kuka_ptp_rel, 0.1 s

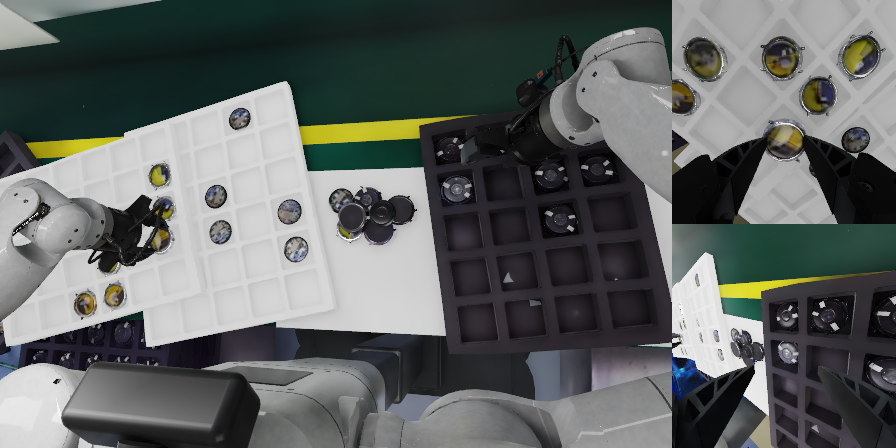R joints 15 -20 -39 -96 131 59 -1, 359 -228 114, -6 54 -84, 8 -84 -54, 75. L joints 13 10 8 -124 -167 2 71, 240 386 86, 0 3 -100, 88 -48 -1, 53. Camera 143 -197 865, 15 27 -95, 4 -96 -27

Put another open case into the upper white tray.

R: GRIP(75.8)
L: PTP_REL {A1 0.49, A2 -0.39, A3 0.70, A4 0.52, A5 0.53, A6 -0.27, A7 -1.10}
L: GRIP(35.9)
